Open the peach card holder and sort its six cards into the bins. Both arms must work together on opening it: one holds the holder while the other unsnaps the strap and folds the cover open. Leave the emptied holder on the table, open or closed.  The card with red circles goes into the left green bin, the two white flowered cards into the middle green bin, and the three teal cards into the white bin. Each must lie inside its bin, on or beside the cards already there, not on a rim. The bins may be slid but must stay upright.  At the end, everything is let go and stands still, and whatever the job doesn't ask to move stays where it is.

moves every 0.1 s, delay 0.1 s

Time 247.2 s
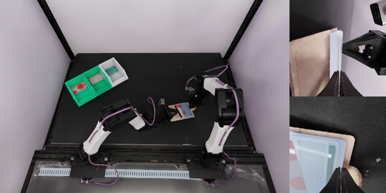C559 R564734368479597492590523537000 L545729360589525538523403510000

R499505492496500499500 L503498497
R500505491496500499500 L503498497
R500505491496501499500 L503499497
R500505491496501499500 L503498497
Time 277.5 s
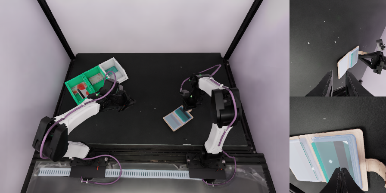C559 R554729364471594483588534535000 L485705362568567529558426534015

R500499505 L538490502509496493500
L540493502509496493500
L538494502508497493500
R501499498 L540493501508497492500
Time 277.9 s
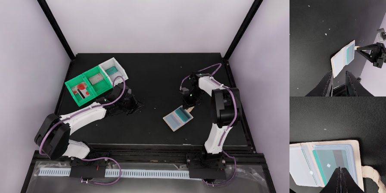C559 R553729365470594485587533536000 L496708357571565528557424531015

R501499498 L541491502509497491500
R501499498 L539490502509496491500
R501499498 L542490501509497491500
R501499498 L540489502509496491500
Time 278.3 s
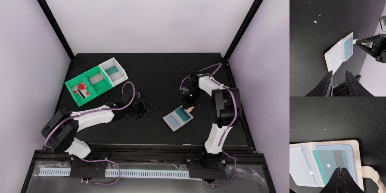C559 R553729365470594485587533536000 L507711353574562528555421528015

R501499498 L540488503508497491500
R500499498 L530483506508496491500
R500499498 L528478509508496490500
R501499498 L527474511509495490500
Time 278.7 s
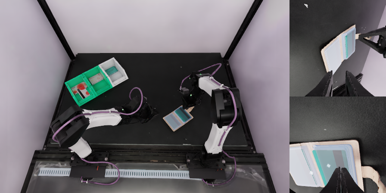C559 R553729365470594485587533536000 L514716350575561527555421526015

R501500498 L528475509508496490500
R501501498 L527476508508497491500
R500501498 L525473510508497490500
R501501498 L524471511508496490500
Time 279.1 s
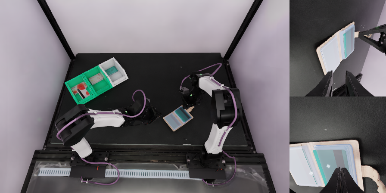C559 R553729365470594486587533536000 L519717348576559527554420525015

R501501498 L523471511507496490500
R501501498 L523472510507497491500
R500501498 L523473510507497491500
R500501498 L520473510507497491500
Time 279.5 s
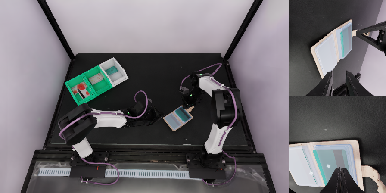C559 R553729365470594486587533536000 L522718348577558528553419524015

R501501498 L518472510507496492500
R501501498 L515472511506496492500
R501501498 L514471512506496492500
R500501498 L514472512506497492500
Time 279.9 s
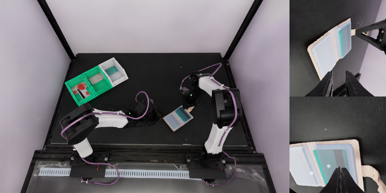C559 R553729365470594486587533536000 L523718347577557528552418524015

L513472512506497492500
L512475510506497493500
L507483506504498495500
L503492502502499498500
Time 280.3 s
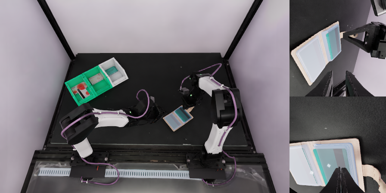C559 R553729365470594485587533536000 L526712350580551532547414521015

L500496501
L500497500
L500497500
L500498499
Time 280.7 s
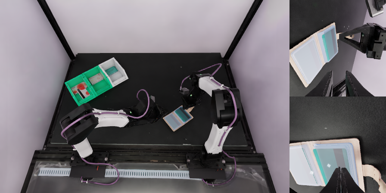C559 R553729365470594485587533536000 L526711351580551533546414521015

hold
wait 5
R505501498500495500500 L506506497500496500500
R509502496500490500500 L513514494500493500500
R512504494499485500500 L520520493500490500500
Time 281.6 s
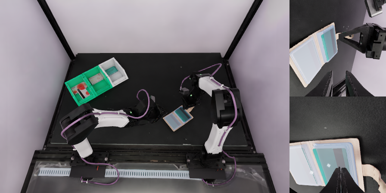C559 R554729364471594484587533537000 L527711349579550534546414521015

R513504494499483500500 L522526497500488500500
R510505495499485500500 L515525503500488500500
R506506498499488500500 L511522506500488500500
R504507500499492500500 L509516507501489499500
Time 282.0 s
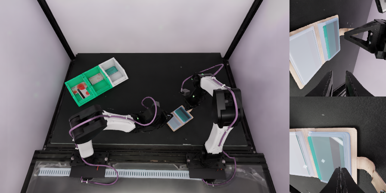C559 R557729362473594481582533547000 L533717346576551539545414525015

R502508501499494501500 L511515506501490499500
R502509501499496501500 L509517504500491500500
R502509501499496501500 L506517504500493500500
R501512501498497500500 L502514505500494501500
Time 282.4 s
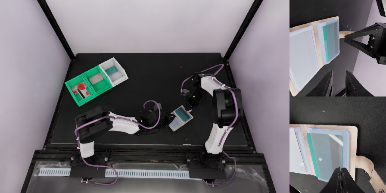C559 R557729362473595481580532550000 L537719345574550545542413527015

R501514501498497500500 L500512505500496501500
R500517501 L500511505500497501500
R500518502 L500511504
R500516502 L500512503
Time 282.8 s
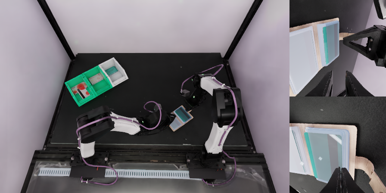C559 R558731362474594480580533550000 L537719346574550546541413528015

R500514503 L499513503
R500511503 L499511502
R500510503 L499507501
R500510502 L499502501
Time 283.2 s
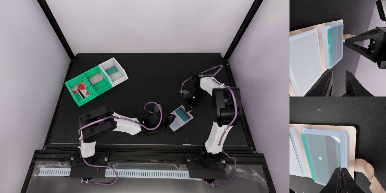C559 R558732362474594480580533550000 L537722347572551547542414529015

R500510502
R500509502
R500505502
R500502501 L499502500
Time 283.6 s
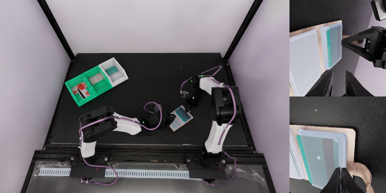C559 R558734362474594479579533551000 L537721347572550547541413528015

R500502501 L499502500
R500502501 L499502500
L499502499
L499502499
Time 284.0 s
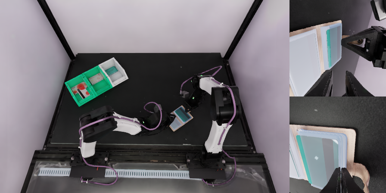C559 R558734362474594479579534551000 L537721347572550547541413528015

L499502500
R501503500 L504510503
R501504500 L508517505
R501505500 L509517505
R498505499500499500500 L511511507
R496505498 L512502508502500496500
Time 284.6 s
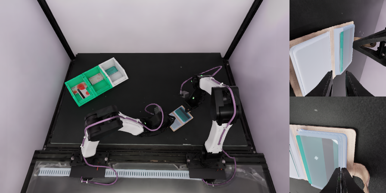C559 R558734362474594479579534551000 L538730347570554547545416530015

R494505498500498500500 L514498509502500495500
R495505498 L511497507502500496500
R493505497500497500500 L509497506501500497500
R490505496500496500500 L509496506501500497500
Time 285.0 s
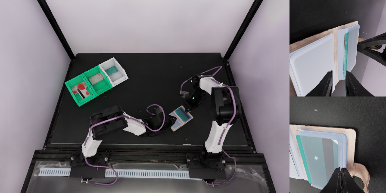C559 R558734362474594479579534551000 L540732348571553547544415530015

R489505496500496500500 L510497506501500497500
R489505496500496500500 L509500506
R489504496500496500500 L508501505
R490505496499496501500 L507500505
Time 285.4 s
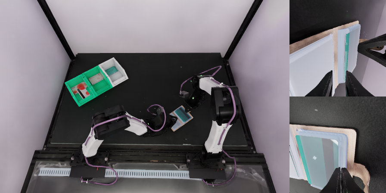C559 R558734362475594479579533552000 L542733349571552547543415529015

R490505496499497501500 L506499504
R490504496499497501500 L504499504
R490504496499497501500 L503498503
R490504496499497501500 L502498503
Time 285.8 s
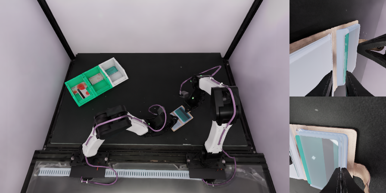C559 R558734362475594479579533553000 L543733349572551547542414529015

R490504496499497501500 L502498503
R490505496499497501500 L502498503
R490505496499497501500 L502498503
R490505496499497501500 L501498502
R490504496499497501500 L501498502
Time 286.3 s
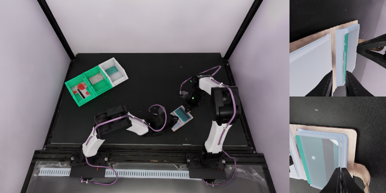C559 R557734362475594479579533553000 L544733349572551547542414529015

R490505496499497501500
R490505496499497501500
R490505496499497501500
R490504496499497501500
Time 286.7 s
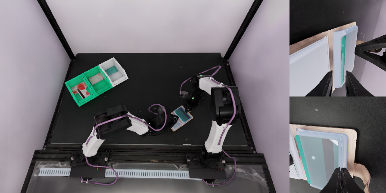C559 R557734362475594479579533553000 L544732350572550548541414529015

R490504496499497501500
R488504496499496501500
R486504495499495501500
R484504495499495501500
R482504494499494502500
R483504494499495502500
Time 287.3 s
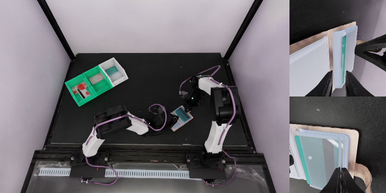C559 R556734361477595478578532554000 L544732350572550548541414529015

R486504495499496502500
R488504497499497502500
R489504497499498503500
R490504497500498503500
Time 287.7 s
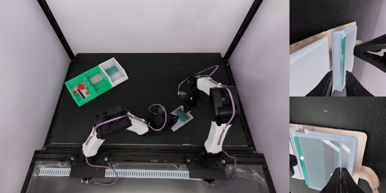C559 R556734361477595477577532555000 L544732350572551548542414529015

R490504497500498502500
R489504497500498502500
R490504497500498502500
R490504497500498502500
R490504497500498502500
R490504497500498502500
R490504497500498502500
R490504497499498502500
R489504497500498503500
R490504497500498502500
R493504497499498502500 L500502500
R496503498499498502500 L501504500
R497503498500498503500 L501504501
R497503498500498502500 L502505501
R497503498 L503505502
R497503497 L504505503
R497503497 L505504504
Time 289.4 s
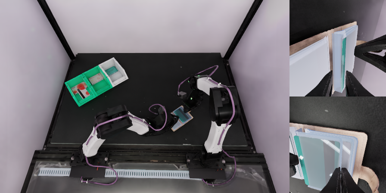C559 R556734361477595478576532557000 L544733350572551548542414529015

R497503497 L505502504
R497503497 L504502504
R497503497 L501503503
R497503497 L499505501
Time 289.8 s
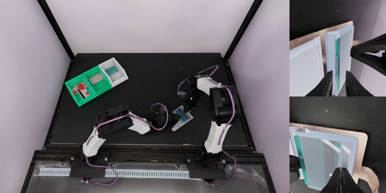C559 R556734361477595478576532557000 L546732351573549548540413528015

R497503497 L498507500
R497503497 L499507500
R497503497 L499506500
R497503497 L499505500
R497503497 L499503501
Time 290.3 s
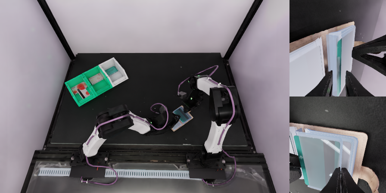C559 R556734361477595478576532557000 L546733351572551548542414529015

R497503497
R497503497
R497503497
R497503497
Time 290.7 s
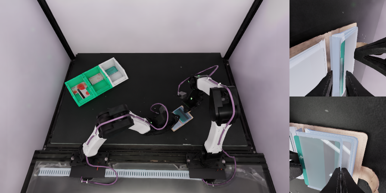C559 R556734361477595478576532557000 L546734352572551548542414529015

R497503497
R497503497
R499505499499500502507 L501499500501500500495
R502506501 L501500500501500500495
R501506500 L502500500500500499495
R501506500 L502499500500501499495
R501506500 L500498499501501498495
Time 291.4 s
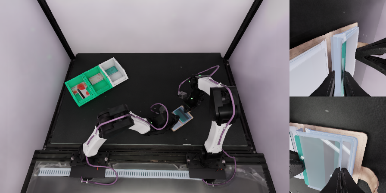C559 R556734361474594477575534556000 L546734352572551548542414529006

R501505500 L498497498502500497495
R501505500 L495498496503500495500
R501505500 L493497495505500493500
R501505500 L492496494506501492500
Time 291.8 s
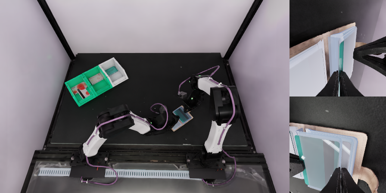C559 R556734361474594477575535556000 L546733351573548548539412527001

R502505500 L492495493506501491500
R502505500 L494496494505500493507
R502505500 L496495496504500495500
R502505500 L498495498503499496500
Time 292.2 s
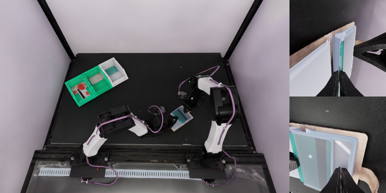C559 R556734361474594477575535556000 L544734351576543549535410524001

R502505500 L498495498503499497500
R501505500 L498495498502499497500
R502505500 L498495498502499498500
R502505500 L498495500502499498500
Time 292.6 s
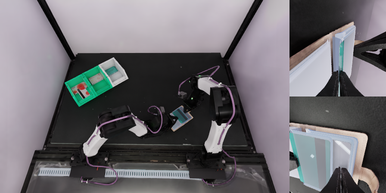C559 R556734361474594477575535556000 L543734350577542549534409524001

R502505500 L499495500
R502505500 L499494501
R502505500 L500494501
R502505500 L501494502
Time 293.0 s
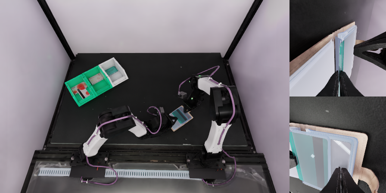C559 R556734361474594477575535556000 L543734350577541549534409523001

R502505500 L501494502
R502505500 L501494502
R502505500 L501495502
R501505500 L501495502
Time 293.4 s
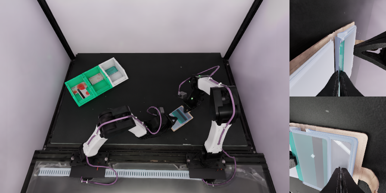C559 R556734361474594477575535556000 L543734350577541549534409523001

R502507501 L499494500502499498500
R503508501 L497494499502499497500
R503508501 L496493498502499496500
R503508501 L495492497502500496500
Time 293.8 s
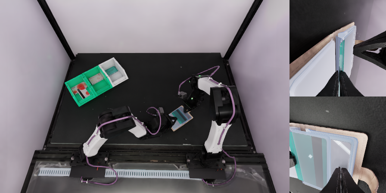C559 R555734361473594477575535556000 L542734350577540551533408522001

R503508501 L495492497502500496500
R503508501 L495492496502500496500
R503508501 L495492495502501496500
R503508501 L495492494502501496500
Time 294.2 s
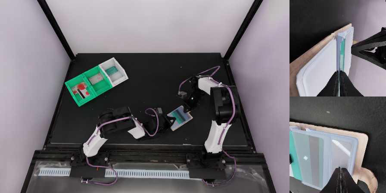C559 R555734361472593477575536556000 L540733349577536552530407520001

R504508501500499497500 L497493494501501496500
R504508501500499497500 L499494495500502497500
R504509501500499497500 L501495495
R504509501500499497500 L502495495
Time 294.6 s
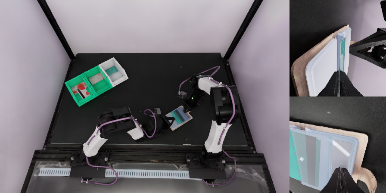C559 R555734361471593477575537556000 L539733349577534553528406519000

R504509501500499497500 L502495495
R504509501500499497500 L502495495
R504509501500499497500 L502495495
R504508501500499497500 L502496496
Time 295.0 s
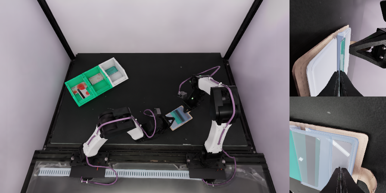C559 R555734361471593477575537556000 L539732349578534553528406519000

R504509501500499497500 L502496496
R504509501500499497500 L503496496
R504509501500499497500 L503496497
R504508501500499497500 L503496497
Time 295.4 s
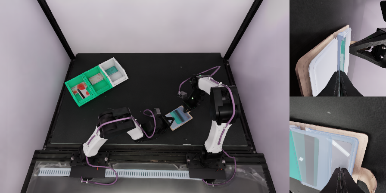C559 R555734361471593477574537556000 L538732349578534553528406519000

R504509501500499497500 L503496498
R504509501500499496500 L503496498
R504508501500499497500 L503496498
R504509501500499497500 L503497498
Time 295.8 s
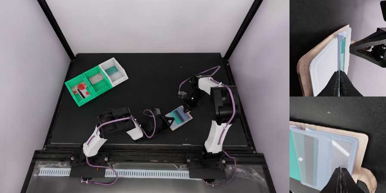C559 R555734361471593477574537556000 L538732349578534553528406519000

R504509501500499496500 L503497498
R504509501500499496500 L503497498
R504508501500499497500 L503497499
R504509501500499497500 L503497499
R504509501500499496500 L503497499
R504509501500499496500 L503497499
R504509501500499496500 L502498499
R504509501500499497500 L503498499
R504509501500499496500 L502498499
R504509501500499496500 L502498499
R504509501500499496500 L502498500
R504509501500499497500 L502498499
R504509501500499497500 L502498500
R504509501500499496500 L502498500
R504509501500499496500 L502498500
R504509501500499496500 L502498500
R504509501500499496500 L502498500
R504509501500499496500 L502499500
R504509501500499496500 L502499500
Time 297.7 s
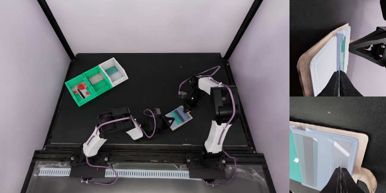C559 R555734361471593477574537556000 L539732348578534552528406519000

R504508501500499496500
R504509501500499496500
R504509501500499496500
R504509501500499496500
R504509501500499496500
R504508501500499496500
R504509501500499496500
R504509501500499496500
R504509501500499496500
R504508501500499496500
R504508501500499496500
R504509501500499496500
R504509501500499496500 L500500500500499500514
R504509501500499496500 L500500500500499500511
R504508501500499496500 L498501501500499501507
R504508501500499497500 L489514505499496506500
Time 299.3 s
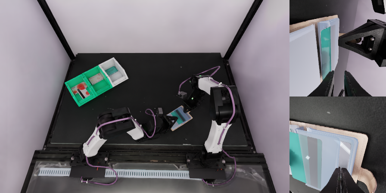C559 R555734361471593477574537556000 L544725346584525549519403516012

R504508501500499497500 L482526508498494511500
R504508501500499497500 L482529507497494511500
R504508501500499496500 L485529506497496512500
R504508501500499496500 L489528505497497511500
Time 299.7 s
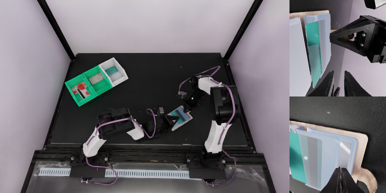C559 R555734361471593477574537556000 L543726346583526549521404517012

R504508501500499497500 L493524506497498510500
R504508501500499497500 L496520507498499508500
R504508501500499497500 L499518508498499508500
R504508501500499496500 L502516508498500507500
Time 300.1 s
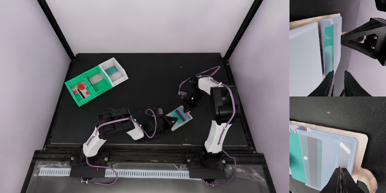C559 R555734361471593477574537556000 L542729347581531549525405518012

R504508501500499496500 L502514507498500506500
R504508501500499496500 L501515505498501505500
R504508501500499496500 L498516504498500506500
R504508501500499497500 L498515504499500505500
